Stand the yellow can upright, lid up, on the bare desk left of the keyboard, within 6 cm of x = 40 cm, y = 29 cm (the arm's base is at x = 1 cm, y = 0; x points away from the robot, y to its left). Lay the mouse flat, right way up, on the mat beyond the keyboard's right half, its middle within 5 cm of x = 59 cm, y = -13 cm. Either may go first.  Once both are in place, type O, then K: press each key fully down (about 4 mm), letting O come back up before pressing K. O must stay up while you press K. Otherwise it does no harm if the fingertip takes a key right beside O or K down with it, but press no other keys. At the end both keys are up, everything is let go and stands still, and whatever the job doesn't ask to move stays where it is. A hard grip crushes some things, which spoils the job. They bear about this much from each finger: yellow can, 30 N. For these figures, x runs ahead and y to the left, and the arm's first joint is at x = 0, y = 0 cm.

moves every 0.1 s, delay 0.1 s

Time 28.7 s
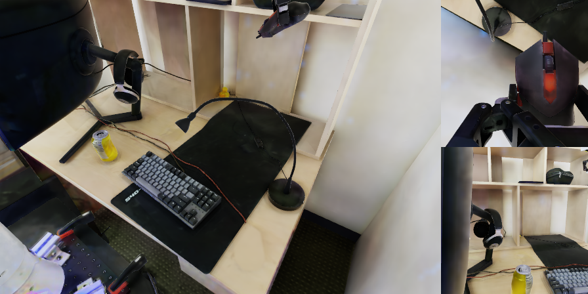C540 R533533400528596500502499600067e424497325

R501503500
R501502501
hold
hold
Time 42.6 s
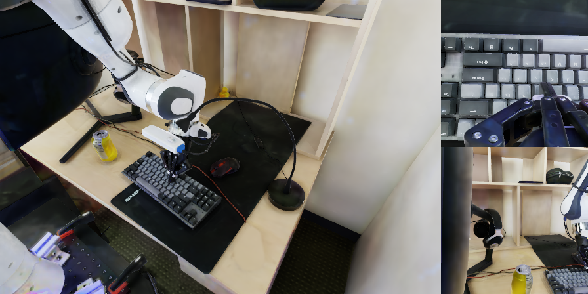C540 R457649380475591468421500562000e421502337

R482491491
R483491492
R484491493
R487491494
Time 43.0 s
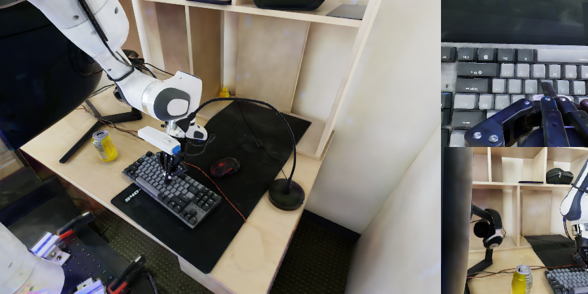C540 R453650378474590466421500562000e420501337

R490491495
R492491497
R493491497
R493492498
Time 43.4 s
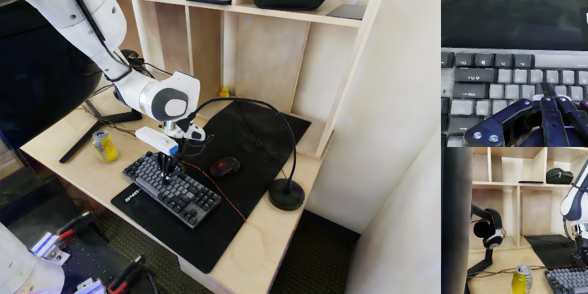C540 R452649378474590466421500562000e419500337

R494492498
R495494499
R497497499
hold
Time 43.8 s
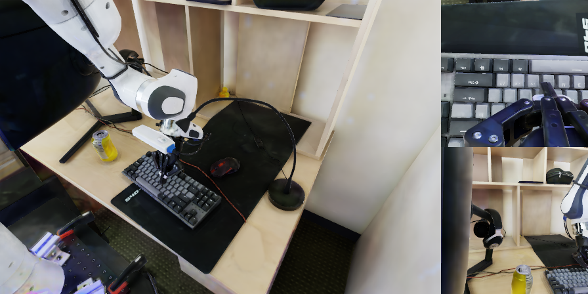C540 R451647377474591467421500562000e418499335

hold
R500502501
R501502501
R502502501
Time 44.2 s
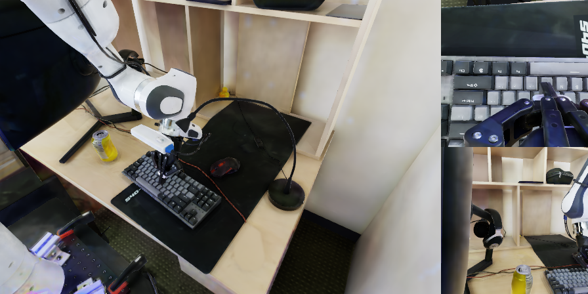C540 R450647377474591467422500562000e417498334

R502502501
R502502501
R501502501
R501502501
R501502502
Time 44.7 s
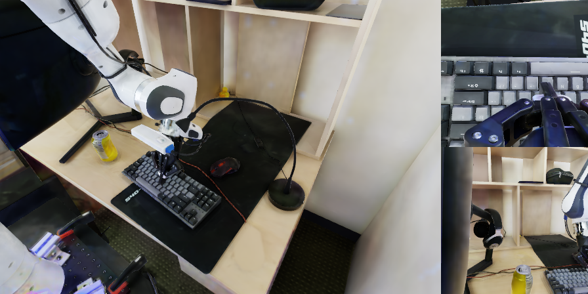C540 R450647377474591467422500563000e418498334

R501502501
R501502501
R501501501
R502500502
R502500502
hold
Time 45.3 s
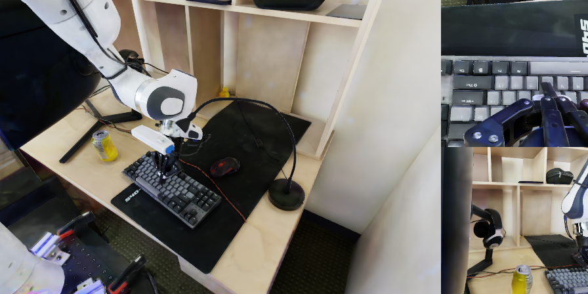C540 R450648377474591467422500563000e418499335

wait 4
R499502499
R500505499
R500505499
R500507500
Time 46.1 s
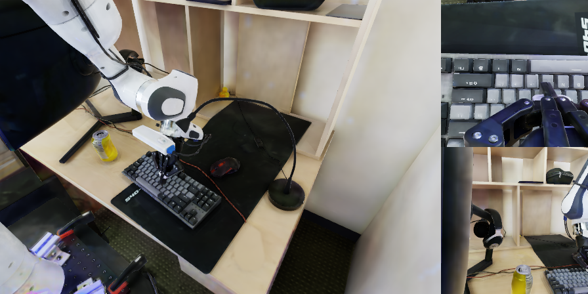C540 R451648377473591467422500562000e418499335

R500509501
R501508501
R501509502
R501510502
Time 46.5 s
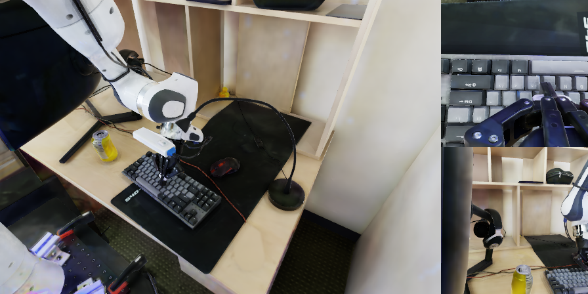C540 R450650377473590467422500562000e419500336

R501508502
R501506502
R500506501
R500506501
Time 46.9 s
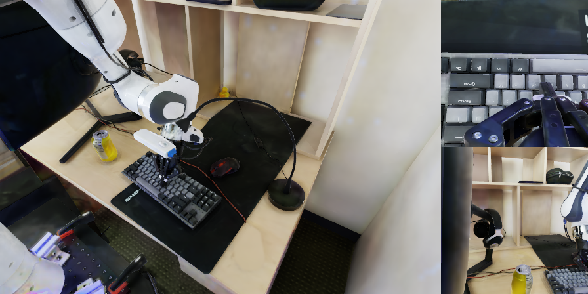C540 R451651377473590467422500562000e419501337

R500505501
R499505500
R499505500
R499504500
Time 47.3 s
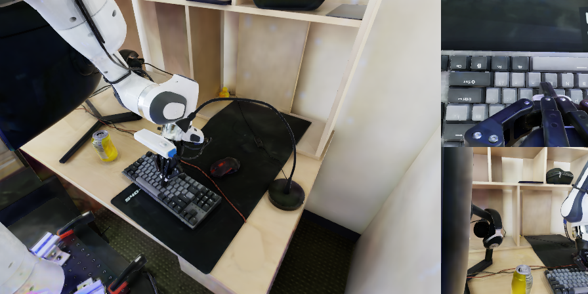C540 R451651377473591467422500562000e419500336

R498504499
R498494499
R498484499
R498467500
R497450500
R493432502499501500540
R489420502499501500540
R485420503499501500540
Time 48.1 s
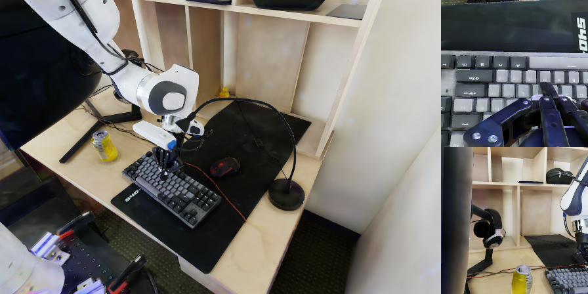C540 R451642379473591468422499562007e416497333

R483425502499501500540
R485447499498501499540
R488467496498502499540
R491482494497502499540
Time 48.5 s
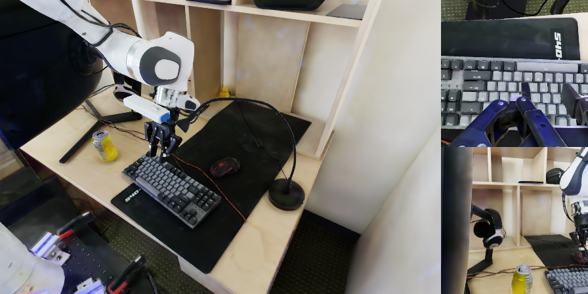C540 R449624382474591469421498561051e410492325

R492490492497502500536
R492492492497502500527
R492492492497502500517
R494492494498502499507
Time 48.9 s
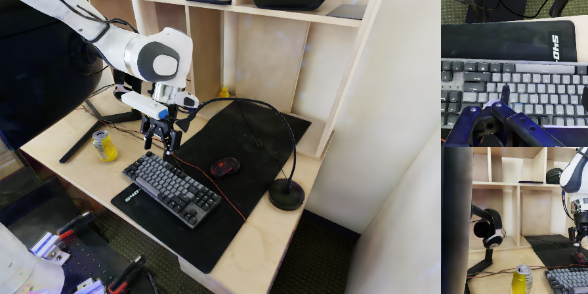C540 R448623381473591468421498562084e409491324

R496492495
R498494496
R500496496
R501498497
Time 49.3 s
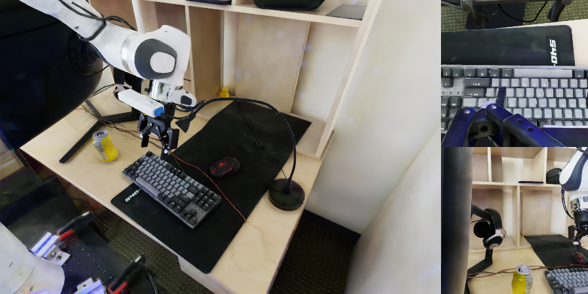C540 R447621380473591467422500563088e408490322

R501500498
R501501499
R501502500
R502502501
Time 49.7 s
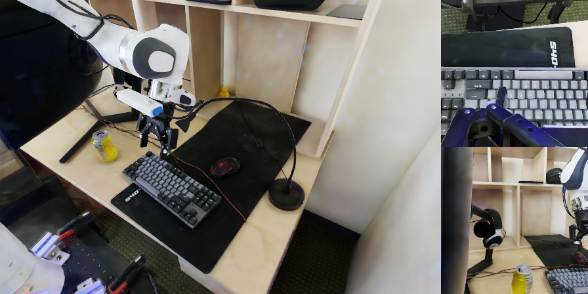C540 R446621380473591468422500563088e407490322

R502502501
R502502501
R502501501
R502502501
R502501501
R502501501
R502501501
R502501502
R501501502
R501501502
R501501502
R501501502
R501501502
R501501502
R501501502
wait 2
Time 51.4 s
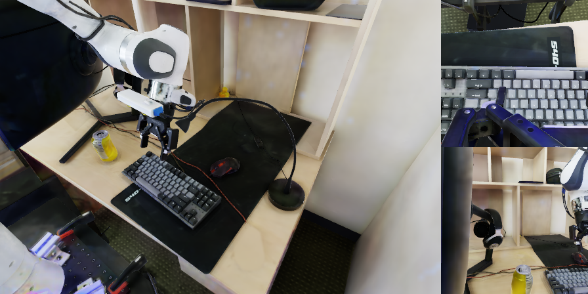C540 R447621380474591467422500563088e407490322

hold
hold
hold
hold
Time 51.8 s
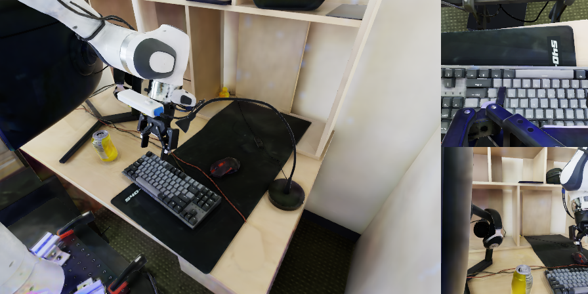C540 R447621380474591467422500563088e407490322

done
